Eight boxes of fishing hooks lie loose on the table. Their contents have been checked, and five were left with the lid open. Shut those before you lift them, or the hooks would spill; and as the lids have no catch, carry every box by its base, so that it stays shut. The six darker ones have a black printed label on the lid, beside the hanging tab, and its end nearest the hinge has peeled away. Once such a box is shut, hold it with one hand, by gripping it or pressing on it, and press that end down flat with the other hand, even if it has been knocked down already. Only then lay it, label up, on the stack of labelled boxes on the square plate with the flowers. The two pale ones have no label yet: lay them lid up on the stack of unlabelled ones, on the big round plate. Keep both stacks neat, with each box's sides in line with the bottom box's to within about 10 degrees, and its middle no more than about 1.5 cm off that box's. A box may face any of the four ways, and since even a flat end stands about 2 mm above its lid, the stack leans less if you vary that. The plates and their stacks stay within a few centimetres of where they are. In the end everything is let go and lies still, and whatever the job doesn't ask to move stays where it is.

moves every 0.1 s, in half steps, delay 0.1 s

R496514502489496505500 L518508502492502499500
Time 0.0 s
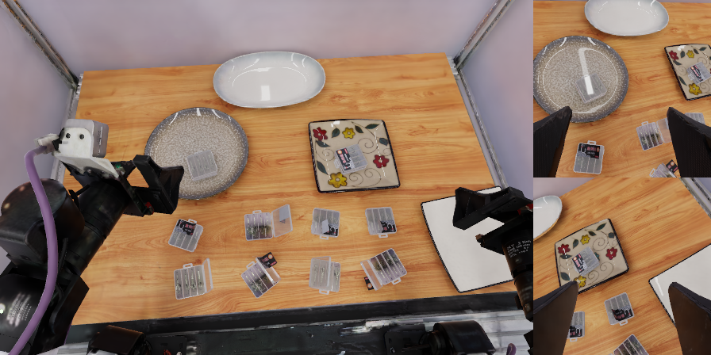C566 R590633299515528595593529476087 L456624311526528592595477480088

R491530505479492508500 L536514502482506496500
R483552508471488511490 L562524505476508495495
R481562508470486513490 L576522507475506493495
R475556505476486513493 L574514506479502492495
R475558505480488514484 L574510506483498492482
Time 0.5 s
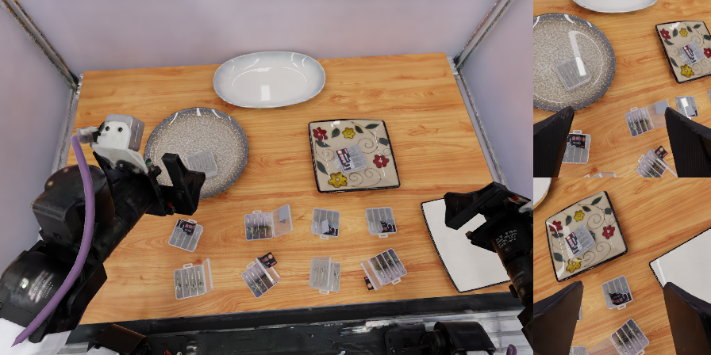C566 R588642301510544590593528476078 L466631311533540586594474476083

R475568507480488514485 L571504510485496490483
R475574509478488514489 L577506513485496490488
R483550510487492511500 L553500512489494491500
R484538514493494509488 L553500512489494491483
R486530518497496510488 L559500513489494491483
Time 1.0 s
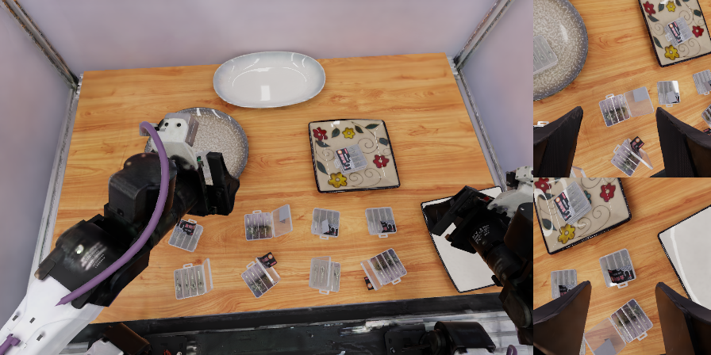C566 R584657301500560580593530478062 L481638310536551578593470477065

R486538520495494511491 L579504513487498490487
R488526519497496510500 L563502511489498491500
R488524519499496508490 L561504513489498491482
R490524519499496508490 L565500514489496489483
R488530519499494510492 L583502516487500488487
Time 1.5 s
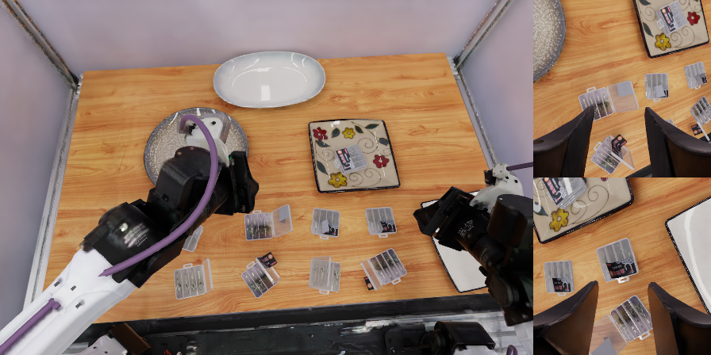C566 R582666302495566574592532478046 L492644311538558572592466479040

R490518519501496508500 L569500512489500491500
R492518519501496508492 L567506512489500489482
R494514519501496506492 L571504512487500488483
R492520521499496508494 L589506512485502486487
R494516517499498506500 L575502511489502487500
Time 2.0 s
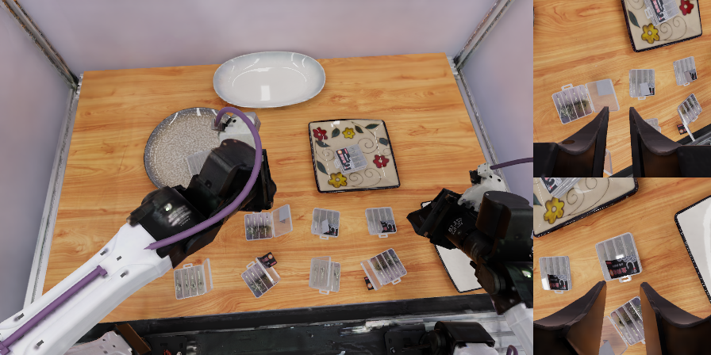C566 R580673303489570570592534480034 L504650312540565565591463482017

R496514516501498506493 L574508506487502486489
R496512518503498506493 L578506507485504486490
R496516520501496506495 L597508511484506484493
R496512516502498504500 L582504507487506486500
R496510516502496504494 L578512501485506486496
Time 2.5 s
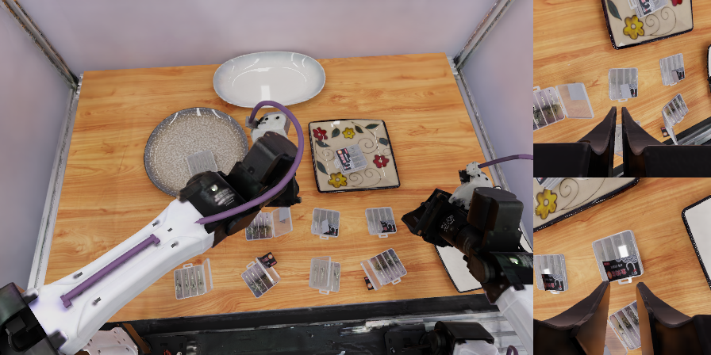C566 R578679304486574566591536480027 L517656314542570557590459484002

R498508516504498504494 L580510501485504486500
R496514518501496506495 L596510507482506484500
R498512514 L580508505485506486500
R498508514502496504495 L578516501483506488500
R498506516504496504495 L579518499483506488500
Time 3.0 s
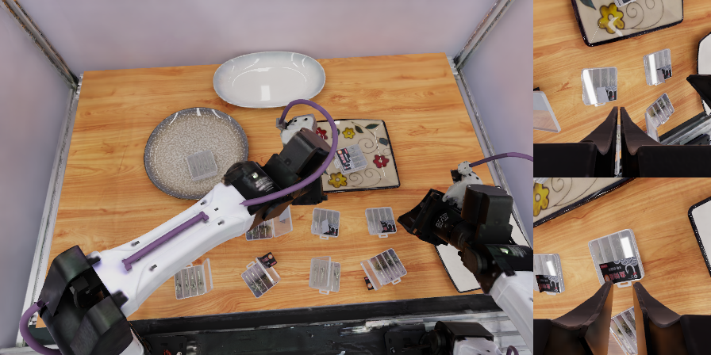C566 R578683305483576563590537480021 L529663314546574549588455486000

R498508518502496504500 L594520503482506486500
R498512516500494504494 L599534499477508487500
R498514516500494504494 L595540495475508487500
R500508516502494504500 L583532493477508489500
R500506516504494504500 L579530493477508489500
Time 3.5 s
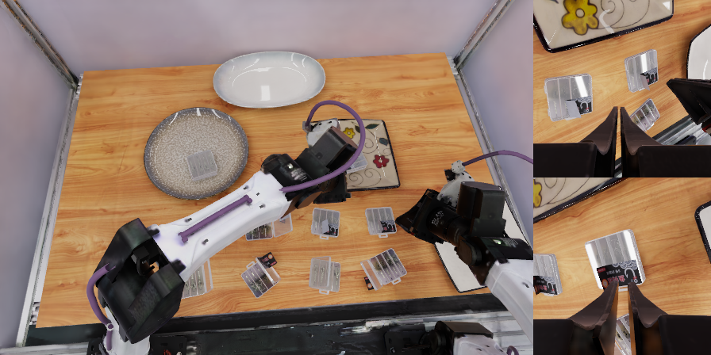C566 R577687306480578559590539479011 L544672316550577539586450489000

R500506518504494504500 L581532493477508489500
R500502516504494502500 L563520491481506490500
R500504514504494502494 L560528489481506492500
R500502514506494501494 L556532486479508492500
R502502516506496501491 L563532493479508490500
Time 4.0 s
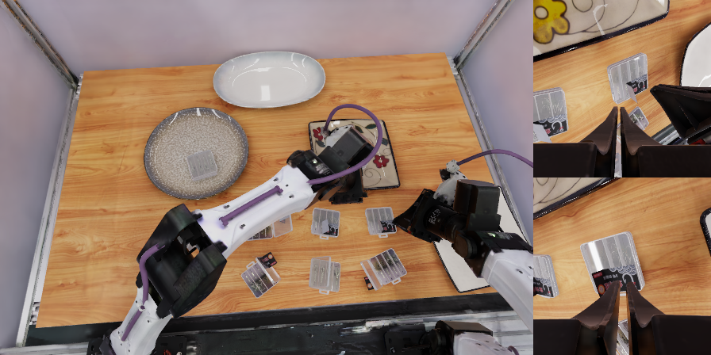C566 R576690307477579556589541479005 L555680316554579529584446492000

R502506514506496501500 L563540491479508490500
R503504510506496501500 L552544486477508491500
R503500508506498501500 L544540485477508493500
R503496508506498499500 L538530486481508492500
R503494508506498499500 L534524488483506492500
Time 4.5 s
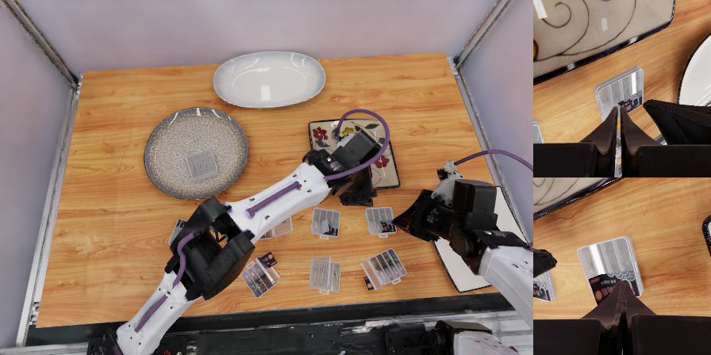C566 R576692307476579556589541480000 L564689317557580520582443496000

R503494508506498499500 L524524487487506492500
R503494506 L519522490491504493500
R503496506 L515518492495504493500
R502496504 L515516496497502494500
R502496502 L513520495497502494500
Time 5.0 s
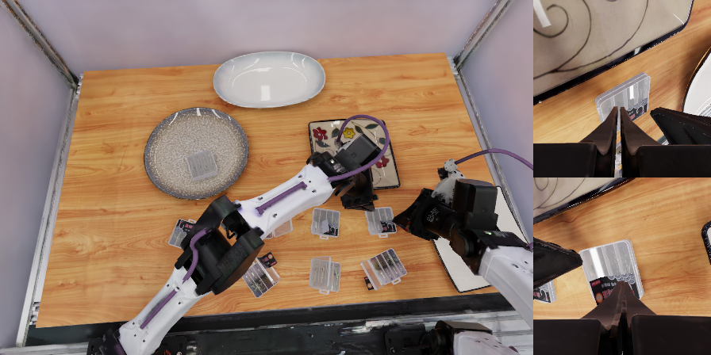C566 R576692308476578557589541481000 L566694316558580515581441497000

L509526495
L509532493494502497500
L509532493
L509530493
L509528493
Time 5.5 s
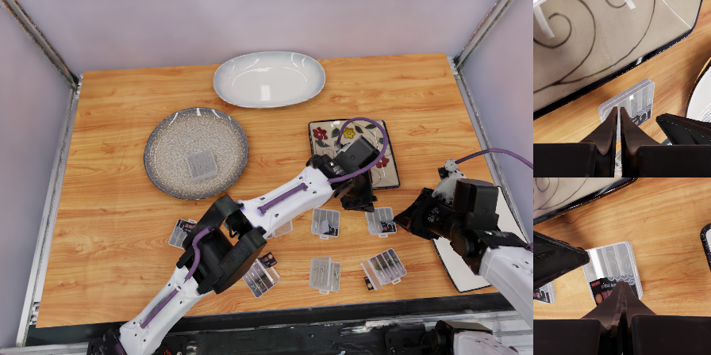C566 R576691309476578558589541482000 L566697316559580515581441497000

L507526493
L505530493
L503530492
L501530492
L499530490
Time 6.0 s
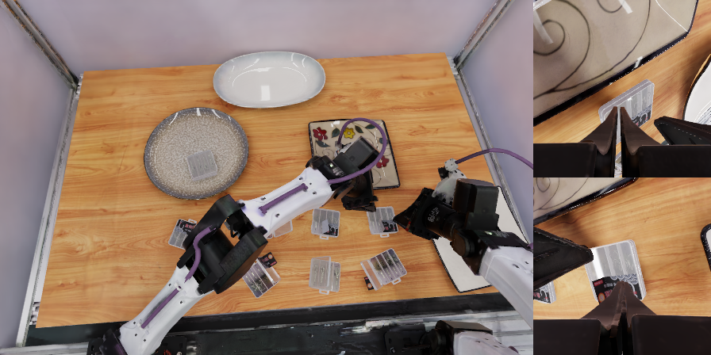C566 R576691309476578558589541482000 L567697317561578515579439497000

L499530490
L499530490494502501500
L497528490496500504500
L495528491495500506500
L491528491495500507500
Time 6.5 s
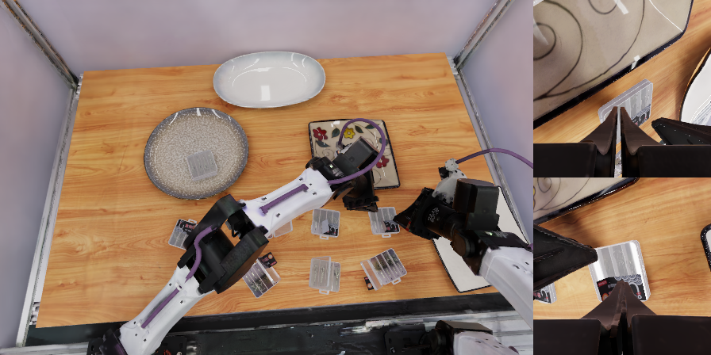C566 R576691309476578558589541482000 L569697317563576514577437497000

L489526493497500508500
L489526493497500508500
L487526492497500510500
L487524492497500510500
R498506496 L487526492497500510500
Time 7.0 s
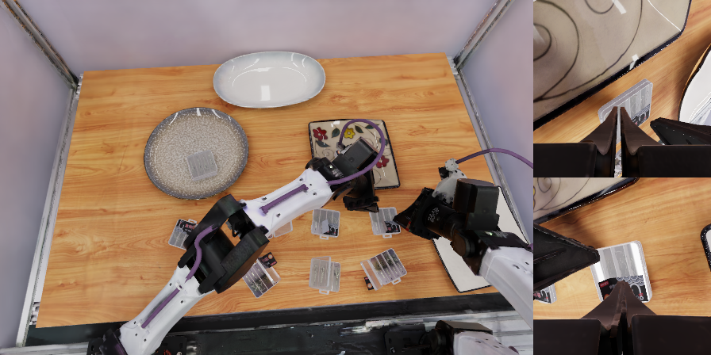C566 R576691309476578558589541482000 L569697316564576514577436497000

R499512492 L487526492497500510500
R485512490 L487526492497500510500
R473504493 L487526492497500510500
R460492499 L487526492497500510500
R457486503 L487526492497500510500
R471488505504506500500 L487526492497500510500
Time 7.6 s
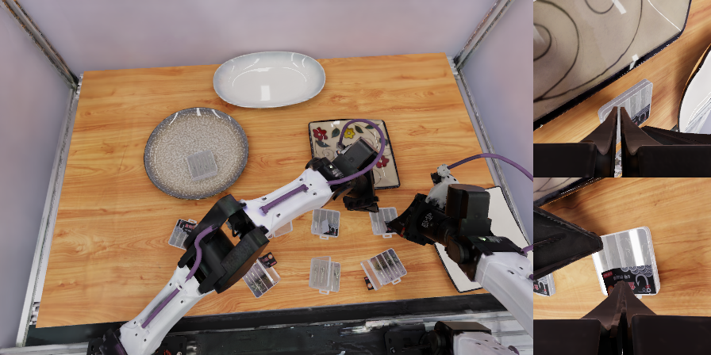C566 R572693305474579556590541484000 L569697316564576514577436497000

R479496504502508500500 L487526492497500510500
R484504502500508500500 L487526492497500510500
R486506502500508498500 L487526492497500510500
R487508505502506498500 L487526492497500510500
R493512509502506498500 L487526494497500510500
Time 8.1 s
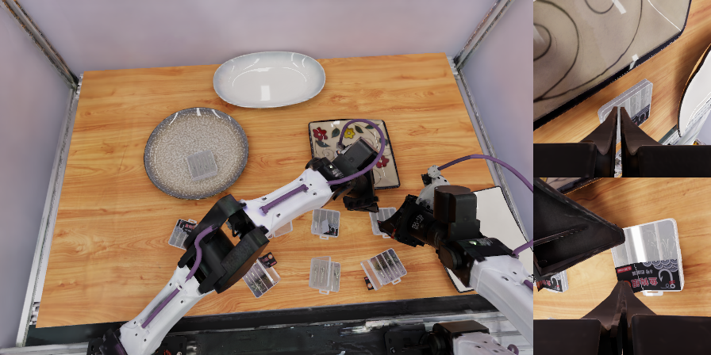C566 R568692304473578556590542484000 L569697316564576514577436497000

R499514510504506498500 L487524492497500510500
R501518512502506498500 L487526492497500510500
R503520510 L487526492497500510500
R503518510 L487526492497500510500
R503512508 L487526492497500510500
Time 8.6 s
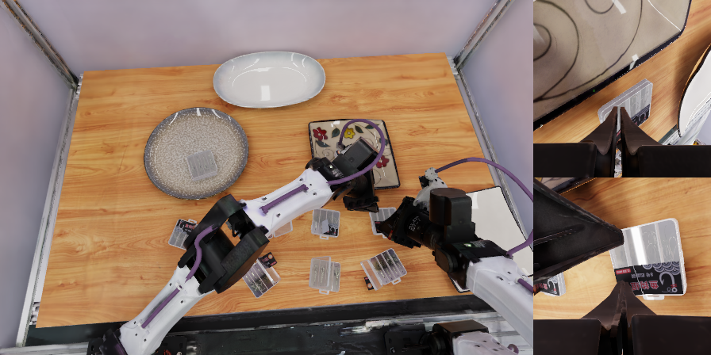C566 R567695304474578557589542484000 L569697316564576514577436497000

R501508508 L487526492497500510500
R499506508 L487526492497500510500
R499506506 L487526494497500510500
R501506506 L487524492497500510500
R502506504 L487526492497500510500
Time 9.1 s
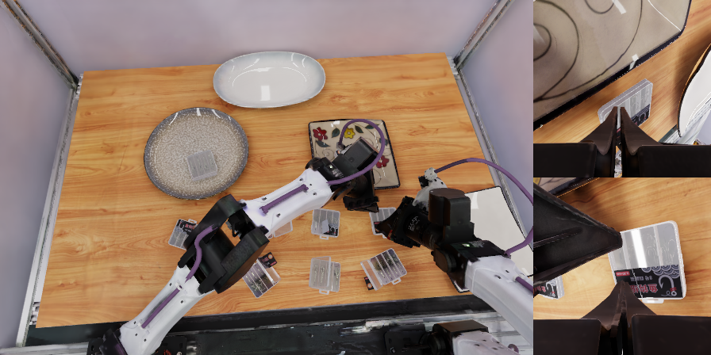C566 R567695305474578557589542484000 L569697316564576514577436497000

R502506502 L487526492497500510500
R502506500 L487526492497500510500
R502506496 L487526492497500510500
R503506494 L487526492497500510500
R503506494 L487524492497500510500
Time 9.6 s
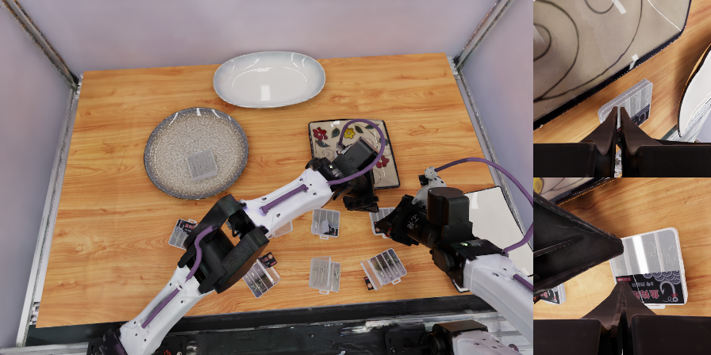C566 R567695306475577559589542483000 L569697316564576514577436497000

R503506494 L487526492497500510500
R503504494 L487526492497500510500
R503504494 L487526492497500510500
R503504494 L487526494497500510500
R503504494 L487526492497500510500
R503504494 L487524492497500510500
R503504494 L487526492497500510500
R503504494 L487526492497500510500
R503504494 L487524492497500510500
R503504494 L487526492497500510500
R501504494 L487526492497500510500
R501504494 L487526492497500510500
R500504496 L487524492497500510500
R502504496 L487524494497500510500
R502504496 L490502497499500506500
R502504496 L494478499502500504500
R500500498500500500500 L494448499
R500496500 L496420500504500502500
R500496500 L496416502
R500476504504500500500 L498400516509500495500
R499454508508500501500 L499384530511500491500
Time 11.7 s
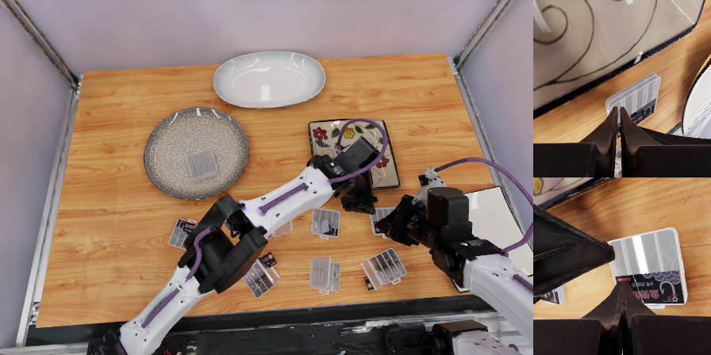C566 R567695306475577559589542483000 L566697315559580511580441500000

R501434510506496497500 L493384547512500487500
R500414518507494493500 L483390560514502485500
R498416534504484484540 L470412565512502487500
R499432542503476476540 L461428562509502489500
R500460536495470469540 L466428554509502489500
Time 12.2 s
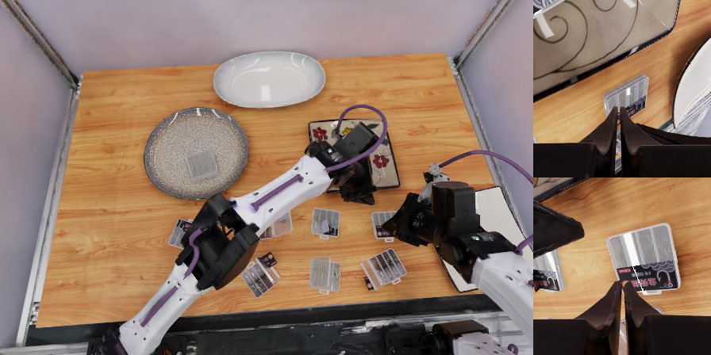C566 R570689304481583553592534480021 L563690320559580512581441500000

R503484530488468464540 L475428545510504487500
R503492530486466464540 L484424536512506485500
R502488536490466467533 L488420537512506485500
R499490540493468471511 L488420537512506483500
R499496540493470475505 L485418539512506483500
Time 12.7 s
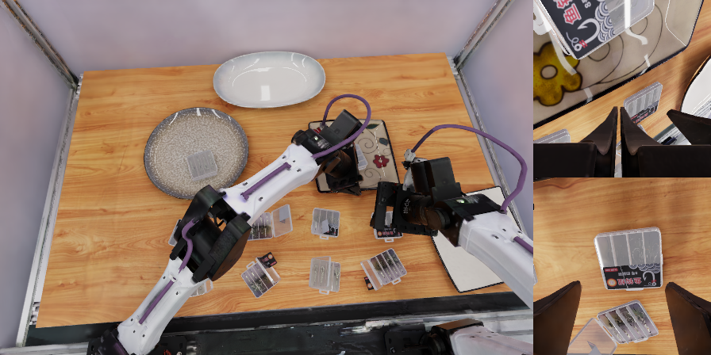C566 R572691304494594534599509493084 L557691325557581512582442501000

R495492540500476486500 L488420537512506483500
R491488539507482495500 L488420535512506485500
R487478539514488502500 L490420533512504485500
R485474545517492506500 L494420532514504483500
R481474546519494506500 L495426528512504485500
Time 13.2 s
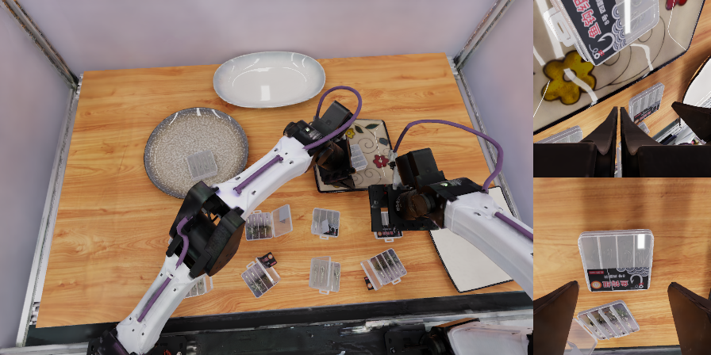C566 R574694304502597524600497503086 L553689328557581512581442501000

R480472548519494508500 L495428526512504485500
R481476544519496508500 L499428524512504485500
R484482536515498508500 L501428522512504485500
R488492521509498507500 L504428521512504485500
R491498511506498505500 L506426519512504485500
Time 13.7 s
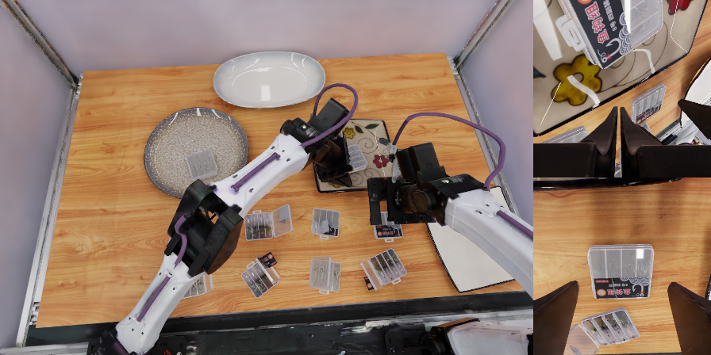C566 R573691309500595530600498505086 L552689330557581512582442501000

R494508503 L506426521512504485500
R496518500 L506426521512504485500
R496526498 L506430521512504485500
R499534492 L502446514509502489500
R500536484494500501500 L502462504507502493500
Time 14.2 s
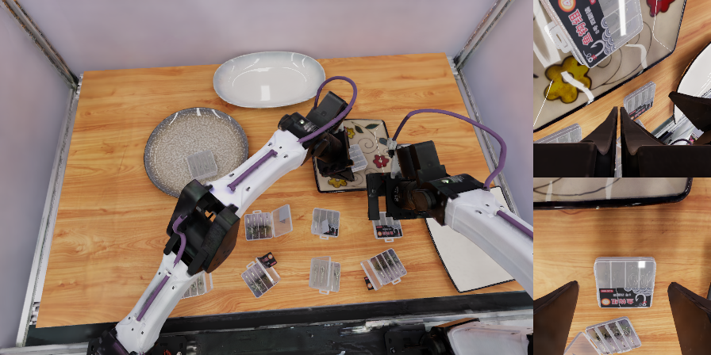C566 R572691312498594535600500506086 L552685332561578513579439498000

R501540478492500501500 L504468500507502495500
R501538478492500501500 L506468499507500495500
R502534480492500501500 L506472499504500496500
R503536478492500501500 L504478498
R503538478492500499500 L504494498
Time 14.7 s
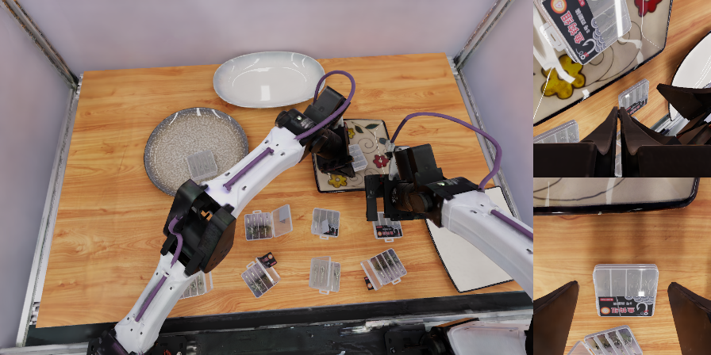C566 R572694312498593536600500506086 L552681333563577514578437496000

R503536478492502499500 L504506498
R503536478490502499500 L502508498
R503530478492502501500 L502508500
R503526478492502501500 L500508502
R503524476492502501500 L500508502
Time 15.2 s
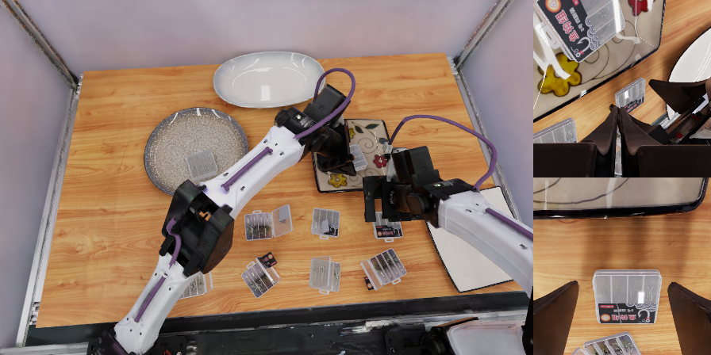C566 R571696312498593536600500506086 L552680333563576515577437496000

R503522476492502501500 L500508502
R503522476492502501500 L500508500
R505522476490502501500 L500508500
R505518478490502499500 L500508502
R502512486494502499500 L500508502
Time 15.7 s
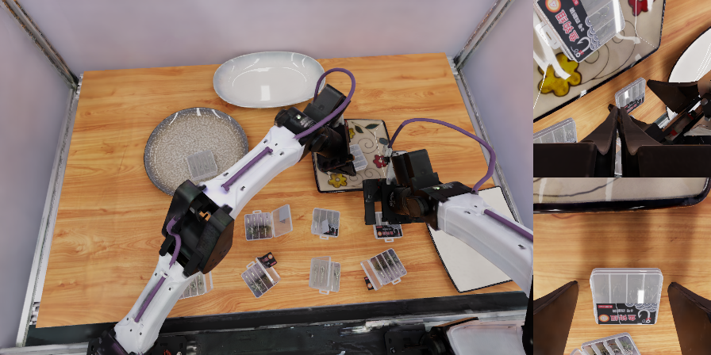C566 R572698311498594534600500506086 L552680333563576515577437496000

R501506490 L500508502
R501504492 L500506502
L500506500
L500506500
L500508500
L500508500
L500508500
L500508500
L500508500
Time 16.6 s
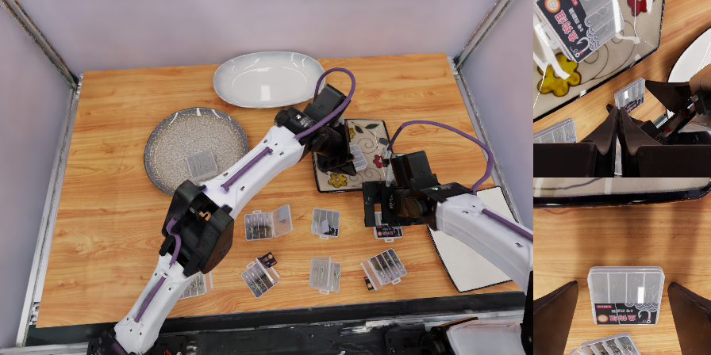C566 R572699310498594533600500506086 L552679333563576515577437496000

L500508500
L500508500
L500508500
L500508500
L500506500
hold
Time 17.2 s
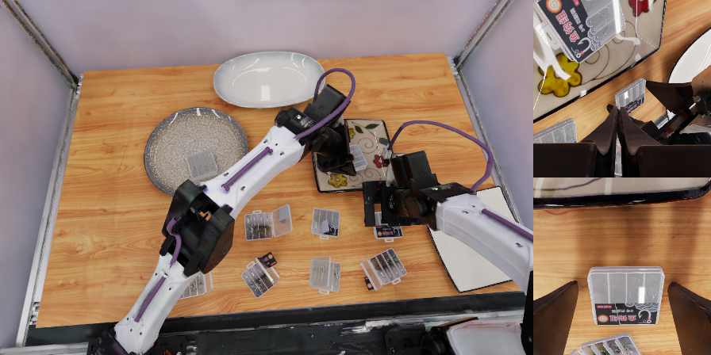C566 R572699310499594533600500505086 L552680333563576515578437496000

hold
hold
hold
R502500498498498500465 L485494494498502502500
R502500498498498500465 L467488488496502504500
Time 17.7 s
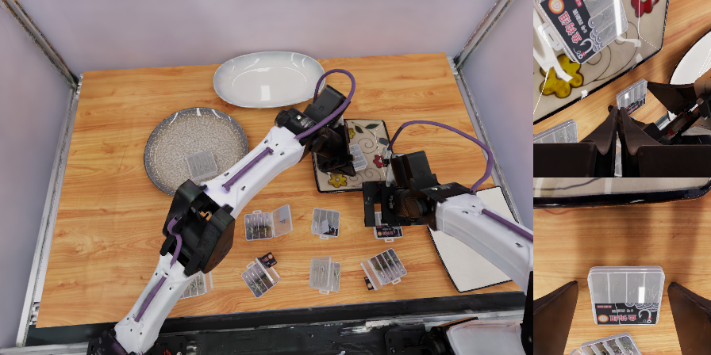C566 R572699310499594533600500505082 L552680333563577515578437497000

R500502498500498500473 L440484477493502505500
R500502500500498500487 L418482462491504509500
R500502500500498500487 L408460463493504505500
R500500502500498500487 L406432473500506498500
L405426471503506494500
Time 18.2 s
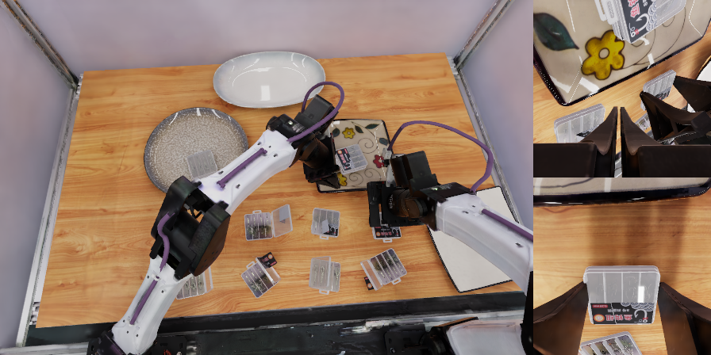C566 R572699309499595532600500505065 L542686327556583508583444502000

R500498504502500500490 L402438463500508496500
R500498504 L429452468500510496500
R499486508504500502490 L433460468500510496500
R499474510506500503490 L428468462498510496500
R496464514510500503490 L409474447494510499500
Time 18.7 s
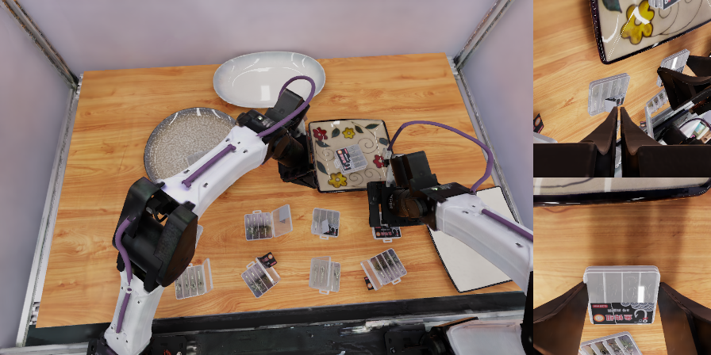C566 R572699309499595532600500505065 L527682323554584506584446503000

R494438517510496503490 L401466452496510498500
R491414525512496503490 L400462456498510496500
R492404535514496502490 L416466456496510496500
R483396556516492502490 L423476451494510497500
R481402564512488501490 L431482450494510499500
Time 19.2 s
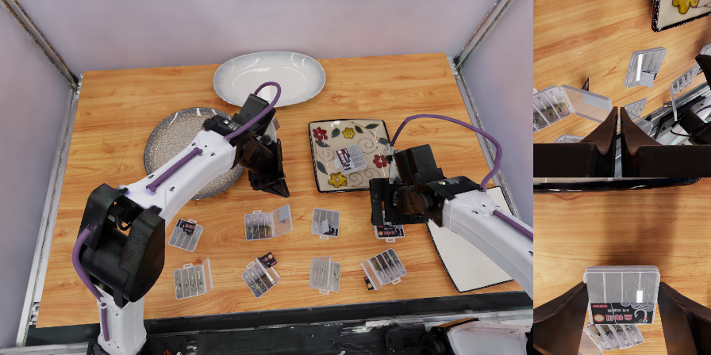C566 R571692309497595531600501506065 L512681319552585505585448504000

R478408566510486499490 L434486448492510499500
R471426577506484499490 L434484448492510499500
R469446579502484498490 L435484452494508497500
R467460579502484498490 L439484453494508497500
R466466587504484498490 L441488451494508497500
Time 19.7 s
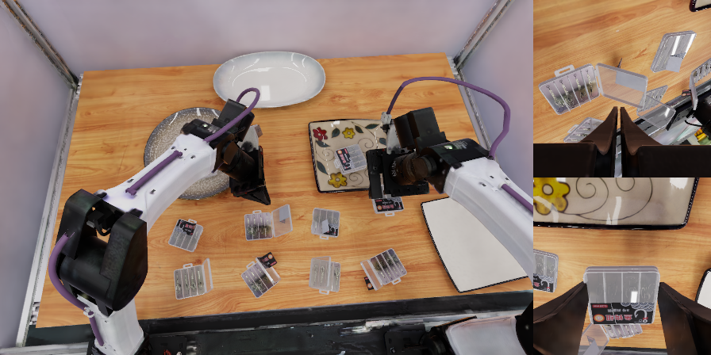C566 R567679321495595532599501512065 L501682314550587501587450504000

R463470590506484499490 L443488453494508495500
R469472579508486499490 L455488457494508495500
R469478579508486499490 L455490457493508495500
R469482577506486499490 L457492457493508495500
R466484587508486501490 L455498453493508495500
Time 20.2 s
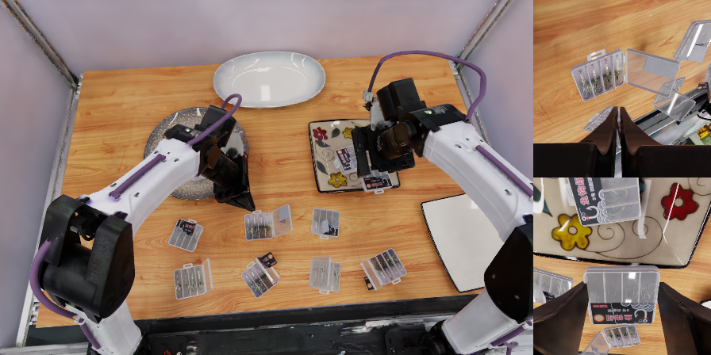C566 R561678333494596529598501519065 L493684311548588499588452504000

R464490588510486501490 L453500452492506497500
R469496575508486501490 L461500455493506495500
R472496569508486499490 L467500458494508495500
R475498564510486501490 L474502461494508495500
R477500558510486501490 L478502465494506495500
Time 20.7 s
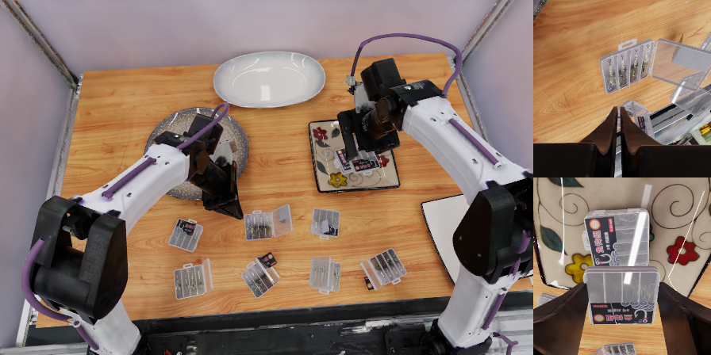C566 R556681345492596527597501525065 L487688307546588496589454505000

R480502548510488501490 L483502470496506496500
R483502544510488501490 L487504472496504496500
R485496539512492501490 L491506477497504494500
R488490533512492501490 L492506479497504494500
R488482533514494502490 L492506481497504494500
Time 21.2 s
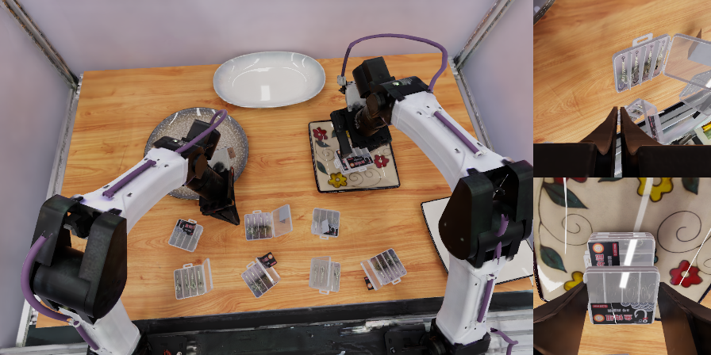C566 R554685349491597524596501529065 L485691305546589494589455504000

R488478533514496502490 L494508479496504496500
R490478533514496502490 L492506479494504495500
R490478533514496502490 L493504477494502495500
R492480531514496502490 L493504477494502495500
R493482527512498501490 L493504477494502495500
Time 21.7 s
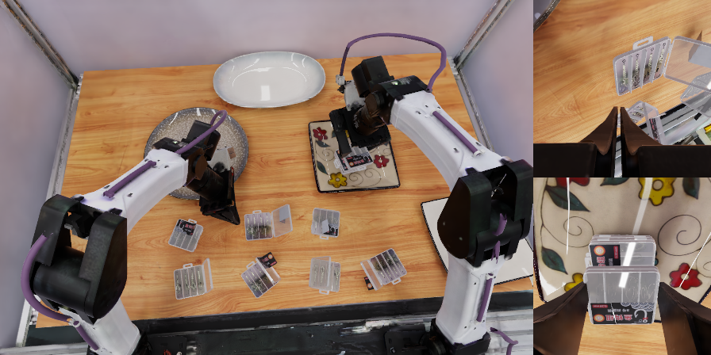C566 R554685350491596526595501530065 L485691306546589495589454504000

R494488521510498501490 L493502477494502495500
R496494514506498501490 L492500479494502495500
R499504508 L494498481494502495500
R502512504 L497492488
R502520502 L501490492
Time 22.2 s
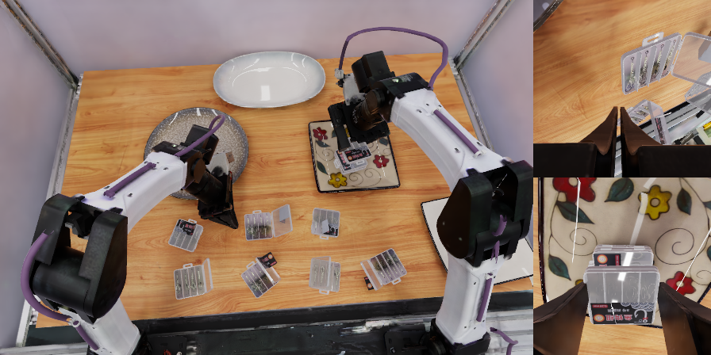C566 R553683353489595530595501532065 L484693304546588492589454505000

R502528498 L501490494
R503528494 L500490496
R505532491 L500492496
R505534489 L500494498
R506532487
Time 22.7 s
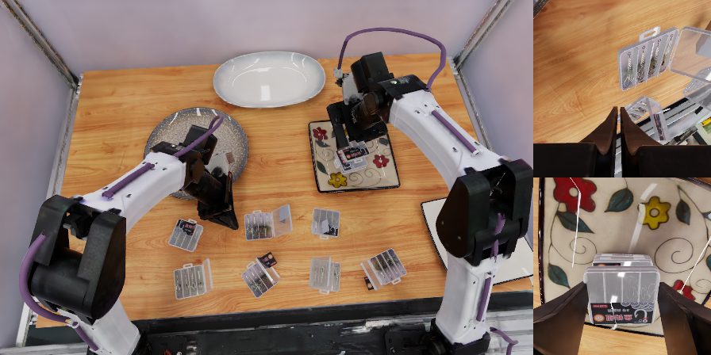C566 R552684355489594532595500532065 L484692303548587492588452504000

R506532487
R506532485
R506532487
R506532485
R506526487
